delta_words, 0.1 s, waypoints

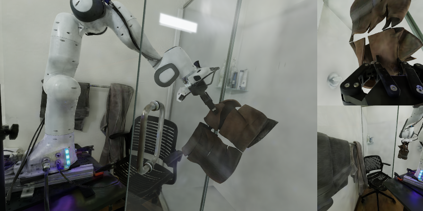R 275 104 715, 69 72 5, 11 -17 98, 35. Camera 545, 2 15 99, 99 -11 0

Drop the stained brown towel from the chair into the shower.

R right 45 down 2 near 9 tipnear 2 ccw 1 tipright 4 close 35
